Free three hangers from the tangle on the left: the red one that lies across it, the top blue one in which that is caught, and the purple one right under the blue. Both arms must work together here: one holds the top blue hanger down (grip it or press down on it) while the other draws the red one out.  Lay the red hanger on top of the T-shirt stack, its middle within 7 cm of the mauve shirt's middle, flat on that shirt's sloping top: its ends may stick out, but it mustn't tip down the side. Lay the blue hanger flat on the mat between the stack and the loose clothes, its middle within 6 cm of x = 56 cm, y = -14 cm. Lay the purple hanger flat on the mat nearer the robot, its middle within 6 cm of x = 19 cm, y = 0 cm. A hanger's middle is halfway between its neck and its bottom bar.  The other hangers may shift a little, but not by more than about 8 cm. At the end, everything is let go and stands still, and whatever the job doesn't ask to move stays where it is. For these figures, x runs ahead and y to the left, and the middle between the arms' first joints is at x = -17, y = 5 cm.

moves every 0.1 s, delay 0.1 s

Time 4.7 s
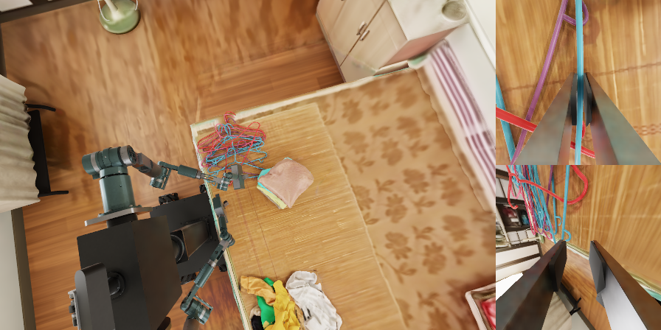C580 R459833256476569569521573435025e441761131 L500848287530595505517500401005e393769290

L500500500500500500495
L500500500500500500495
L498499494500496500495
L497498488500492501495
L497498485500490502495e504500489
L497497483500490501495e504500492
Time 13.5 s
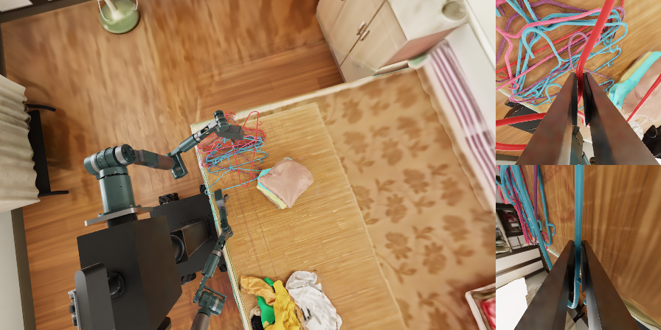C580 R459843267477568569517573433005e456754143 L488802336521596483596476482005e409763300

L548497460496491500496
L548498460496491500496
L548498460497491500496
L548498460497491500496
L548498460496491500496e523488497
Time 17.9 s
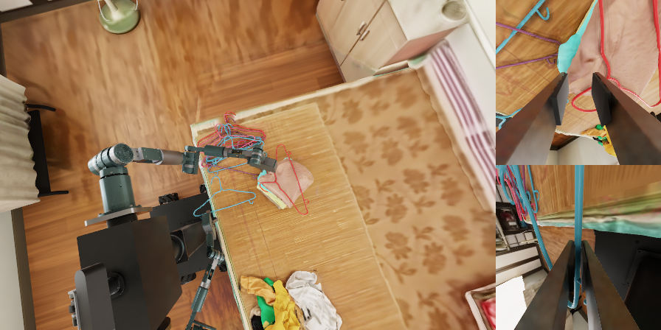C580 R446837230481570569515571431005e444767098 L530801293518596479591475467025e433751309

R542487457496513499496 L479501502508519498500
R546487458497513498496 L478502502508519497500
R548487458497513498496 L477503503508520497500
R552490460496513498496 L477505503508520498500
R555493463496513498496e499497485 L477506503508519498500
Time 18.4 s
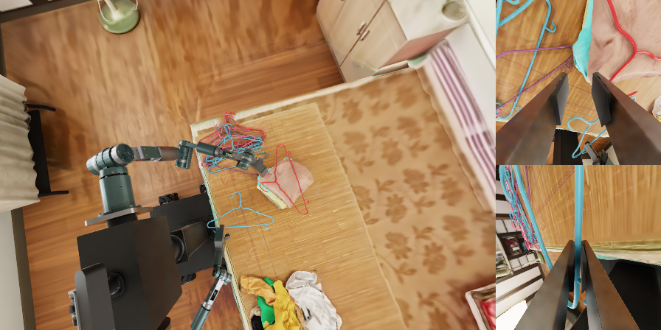C580 R471829209500575567500567425005e442766081 L518802294517598487570479432025e424753317

R559495467496513499496e503499491 L476508503507519498500
R561497469496513499496 L476509503507519498500
R563499472497513499496 L475512504508519498500
R567500475497512499496 L473514504508520498500e474504512
R569503480496511499496 L471519504508520498500e470504512
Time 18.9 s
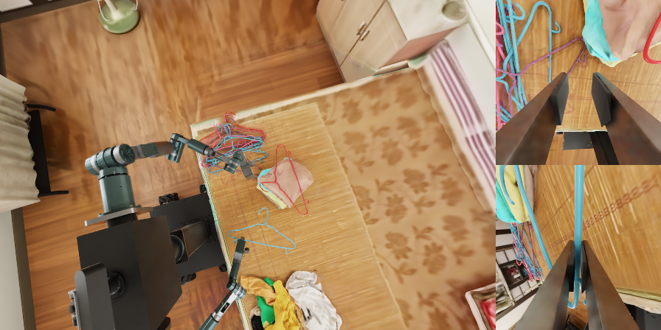C580 R503828193517579559483561423005e447765078 L505807296518598495540488409025e413754325

R569504487497511499496 L470523503507519498500
R569507495498509500496e527502530 L470528505507517498500
R569508501498508500496e531500537 L471531505507516498500
R566510508498507500496 L469533505506515499500
R565511512498505500496 L471532505505515499500
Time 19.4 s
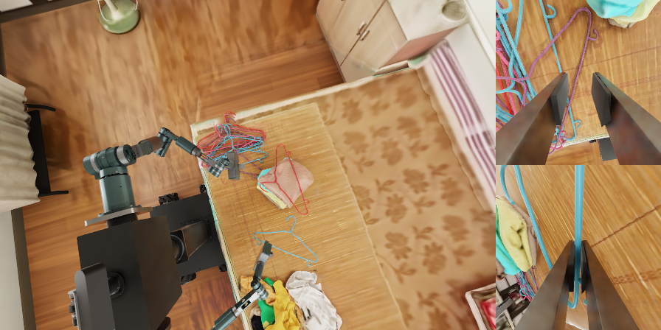C580 R540833189526582550469557424005e461766090 L491820298522597502507500400025e397754332

R550513511498504501496 L473530504505514499500
R537513509499503501496 L475528504505512499500
R527511508 L481521503504509500500
R518514506500501500496e512493521 L486514502503506500500
R514516507e509494521 L493507501501503500500
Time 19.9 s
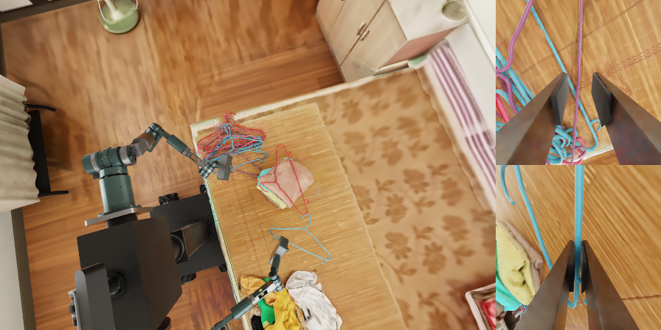C580 R562840194529584547465555424005e477761106 L479834299525597505484509402025e386752336

R511518508 L498502501
R510517506
R509517505
R504510503
R501501502
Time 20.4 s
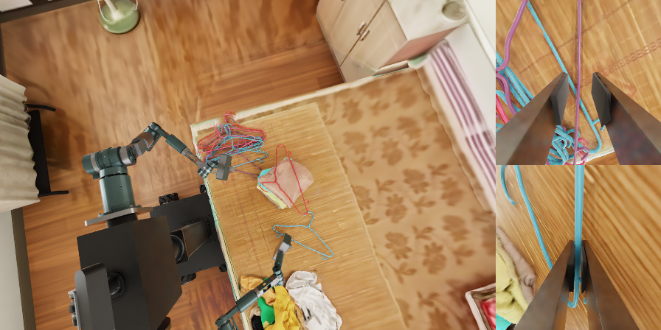C580 R568849197529584546465555424005e482757114 L478835300525597505483510402025e385752337

hold
hold
hold
hold
R500500499500500500514 L502509500
R500500500500500500512 L504518501
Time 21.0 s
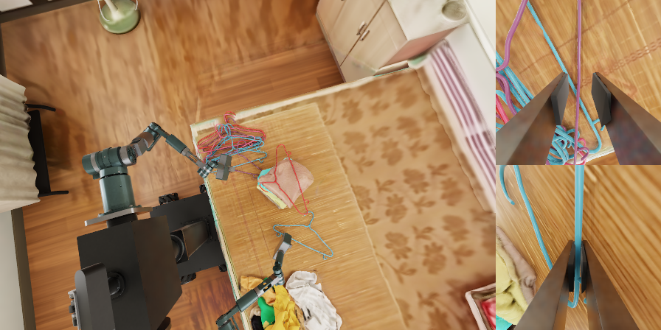C580 R568849197529583547465555424009e483757115 L478836300525597505483510402025e385752337

R500500500 L504522502501501500500
L505524502
R498492497 L504522501
R495484493 L503519502
R495477490500500500507 L502510501500500500475
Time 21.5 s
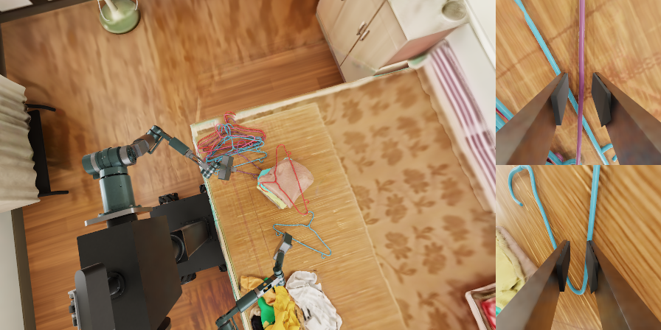C580 R568845197530583547465555425017e482757114 L480847301525597506482510402025e387754334

R492474487499500500507 L501502500500500500475
R500500500 L500500500500500500495
R500500500 L500500500500500500495
R496492497 L501500499500500500495
R499497498
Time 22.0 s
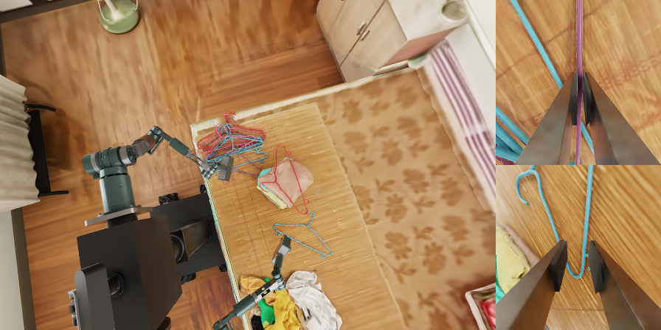C580 R565839195529584546465555424023e479760108 L480846300525597505482509402005e387755333

hold
hold
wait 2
R500500500500500500507 L500500500500500500514
R500500500500500500507 L500500500500500500507
hold
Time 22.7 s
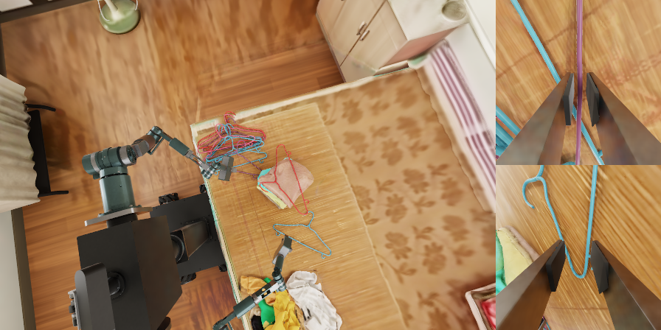C580 R566838194530583547465555424029e479760108 L480846300525597505482510402013e387755333

hold
hold
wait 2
L501501500501500505500
L502503500502499509500
L505502500502499508500
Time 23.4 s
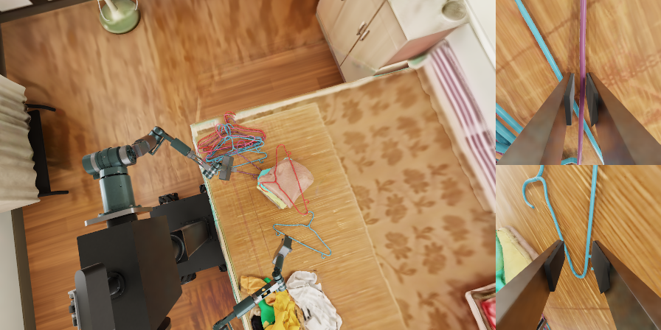C580 R566838194530583547465555424030e479760108 L479847301520598506482510402012e390755333

L505501498501499506500
L503501499500499503488
L502500500500500501488
L501500500500500500495
L501500500500500500495
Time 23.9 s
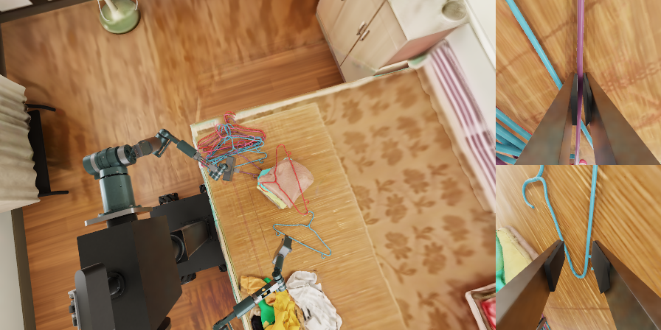C580 R566838194530583547465555424030e479760107 L481848300512599507483509402005e397756330

L500500500500500500495
R499494497 L495495496501500502495
R497487495 L491490492501499504495
R496484494 L488491488501499504495
R495483493 L485493486501499503495
R496485493 L482495485e488508490
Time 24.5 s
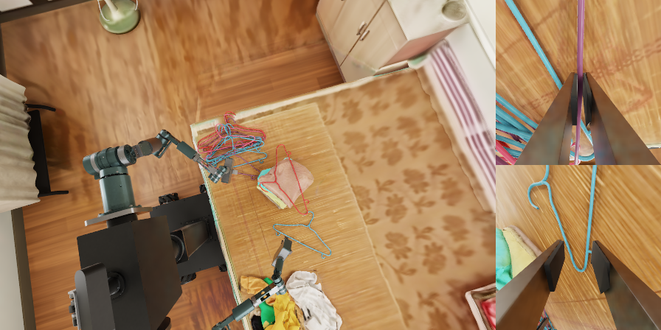C580 R565833192530583547464555424030e477761104 L476845297506599509483510402005e397757329

R497487494 L481497485500500502495e485508489
R499493497 L482499486
L486499489
L492499494
L498500499
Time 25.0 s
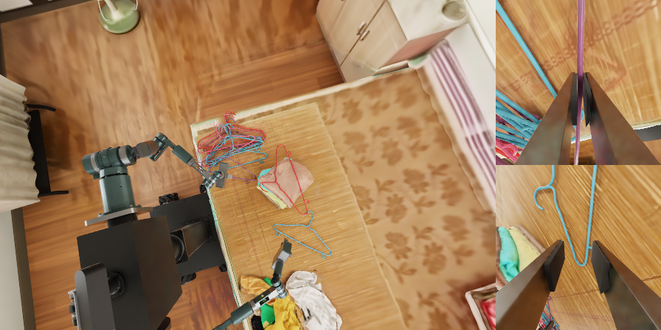C580 R564828190530583547465555424030e476762101 L468843290504599509483510402005e392759325

hold
hold
L495490496
L490480492499500500495
L480483481496503500495
L472487472494506499495
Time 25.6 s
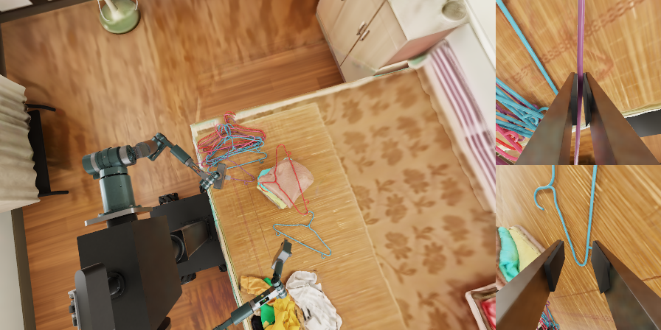C580 R564828190530583547465555424030e476762101 L465838287505600508482509402005e390759325

L476492458492511499495e478506489
L484494448491516500495e487511479
L499493446491519501495
L512491447492520500495
L521490450494521499495e527512468
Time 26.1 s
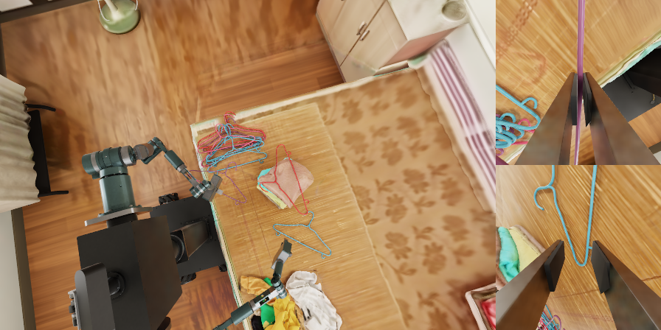C580 R564828190530583547465555424030e476762101 L458833262504600491456494411005e387762319

L524490450495521500495e529512460
L528491443494519500495
L530493441494520499495
L530497443495518499495e533503450
L531500442496515499495e528501442
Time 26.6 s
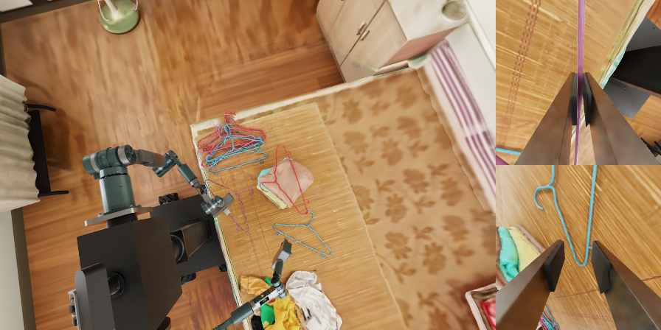C580 R564828190530583547465555424030e476762101 L472830234500598480425487436005e406765301

L527507438496511500495
L528511441497509499495
L523518451498507499495
L518523458498505500495e519489460
L512523470499503500495e512491467
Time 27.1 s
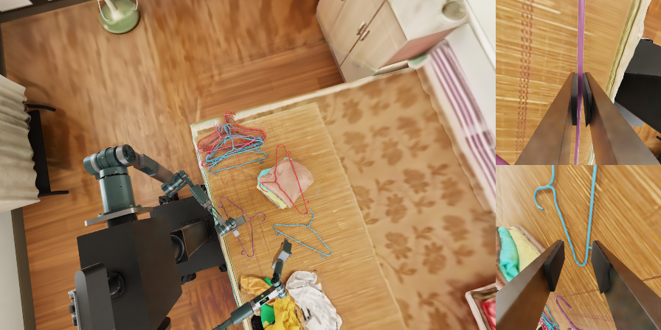C580 R564828190530583547465555424030e476762101 L486837204496597475414484452005e422762277

L507522479
L505518486
L504513489500501500495
L502507495
hold
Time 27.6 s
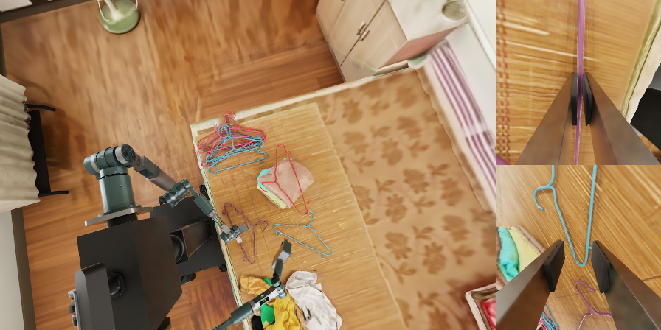C580 R564828190530583547465555424030e476762101 L489846195496597474413484454005e427758266

hold
hold
L500500500500500500515
L500500500500500500515
L500500500500500500506
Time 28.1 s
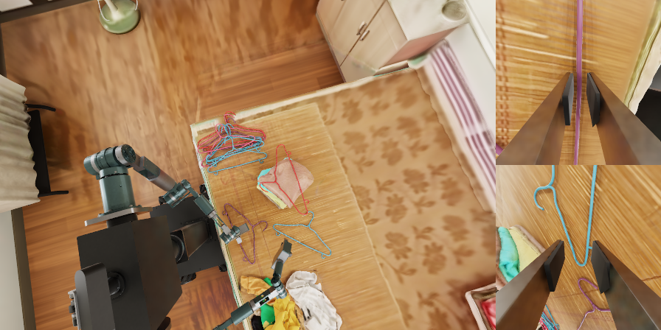C580 R564828190530583547465555424030e476762101 L489846194496597474413484454017e427758266

hold
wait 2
L500491502
L501482504
L501475505499500500505
L501470506500500500505
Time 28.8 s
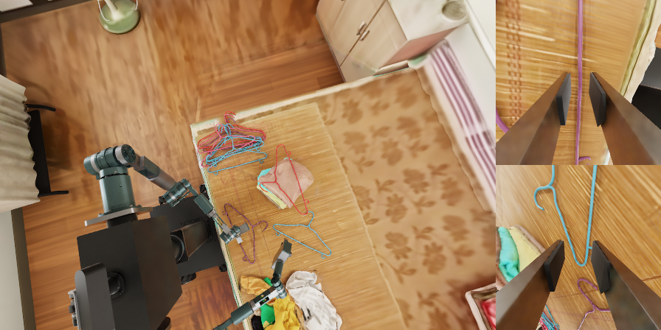C580 R564828190530583547465555424030e476762101 L490841196496597474412484455021e427758267

L502468505500500499505
L502470506
L502475504
L501482503
L501490502
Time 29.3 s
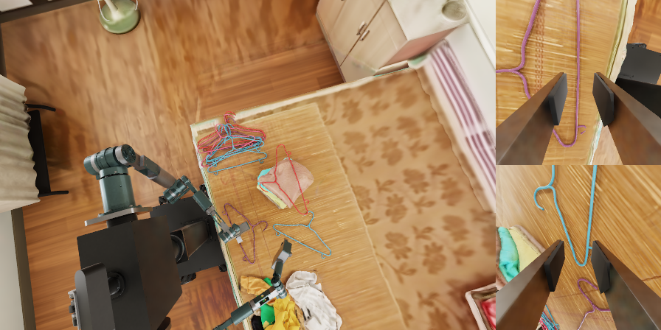C580 R564828190530583547465555424030e476762101 L490826199496597474412484454028e426759271

L501498500
hold
hold
hold
hold
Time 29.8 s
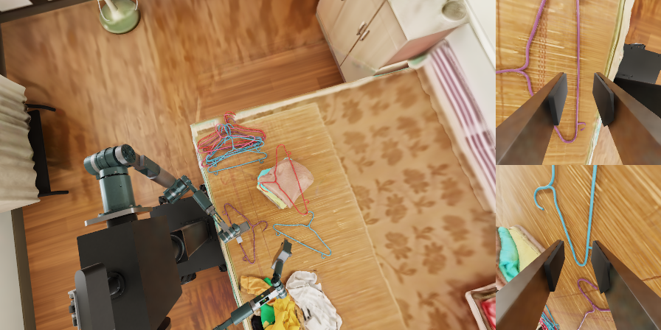C580 R564828190530583547465555424030e476762101 L490824199496596474412484454028e426759271

hold
hold
hold
hold
hold
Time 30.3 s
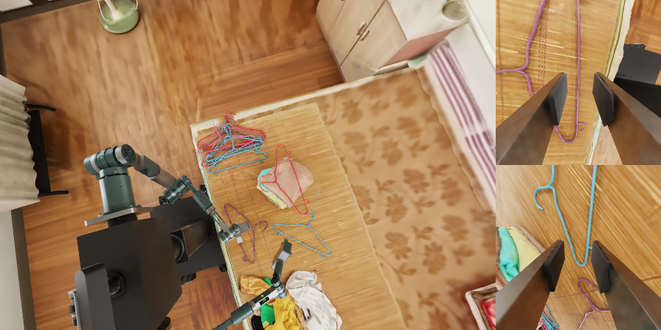C580 R564828190530583547465555424030e476762101 L490824199496596474412484454028e426759271

hold
hold
hold
hold
hold
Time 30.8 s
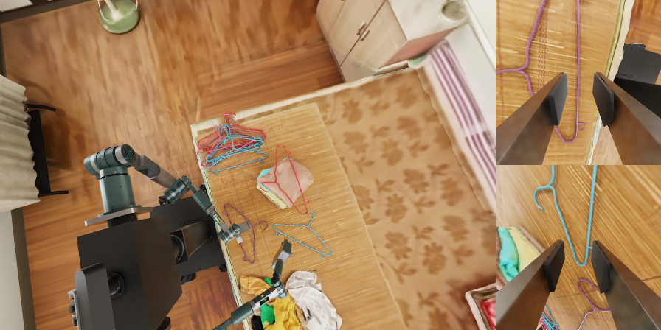C580 R564828190530583547465555424030e476762101 L490824199496596474412484454028e426759271

done
